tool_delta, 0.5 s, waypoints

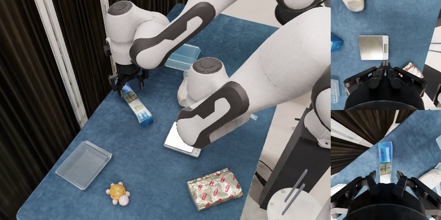R -122 855 773, 1 100 0, 87 0 50, 66. L 96 861 556, 0 100 0, 93 0 -38, 1. Camera 942, 0 78 62, 100 0 0

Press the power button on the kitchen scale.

R499500556500500498501 L501502551501501497499
